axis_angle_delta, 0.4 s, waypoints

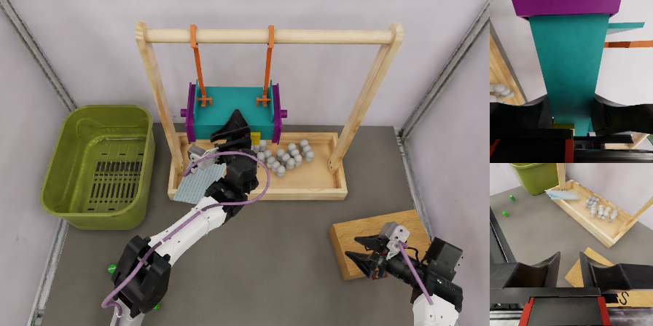R 263 -281 200, 61 75 -26, 77 -63 -1, 42. L 564 22 306, 94 35 -1, 2 -1 100, 64. Camera 4 -2 1050, 50 0 -86, 1 -100 1

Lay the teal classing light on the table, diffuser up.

right position: 0.0 0.0 0.0; rotation: -0.95 -0.24 0.18 0.1; gripper: 4.4
left position: -2.4 -0.1 0.6; rotation: -0.76 -0.65 0.02 0.9; gripper: 2.3
